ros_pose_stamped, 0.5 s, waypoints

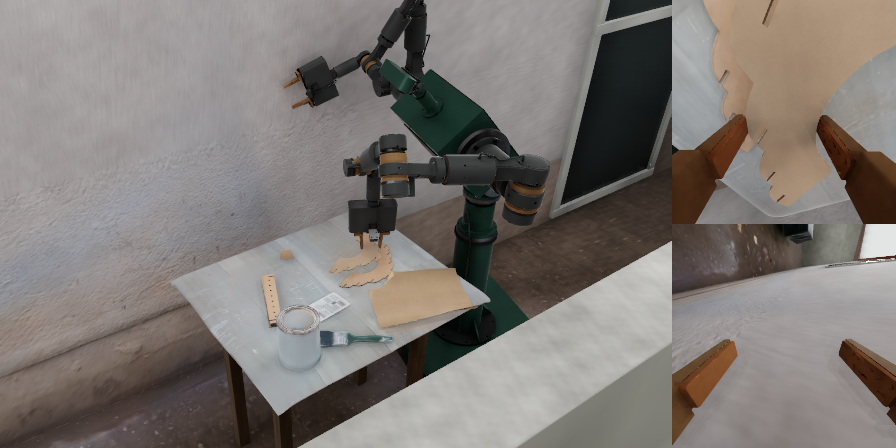R 377 -397 367, 94 0 -35, 35 -1 94, 72. L 274 72 56, 1 1 -100, 97 -24 1, 48. Camera 914 1539 1224, -28 -78 -56, -94 34 0
right_pose: {position: {x: 0.3770, y: -0.3974, z: 0.3673}, orientation: {x: 0.581, y: 0.580, z: 0.406, w: 0.402}}
right_gripper: {position: 0.0719}
left_pose: {position: {x: 0.2745, y: 0.0725, z: 0.0562}, orientation: {x: 0.787, y: 0.617, z: 0.007, w: 0.001}}
left_gripper: {position: 0.0482}

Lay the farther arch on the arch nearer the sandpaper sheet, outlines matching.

left_pose: {position: {x: 0.2380, y: 0.1131, z: 0.0203}, orientation: {x: 0.832, y: 0.554, z: 0.007, w: 0.002}}
left_gripper: {position: 0.0044}
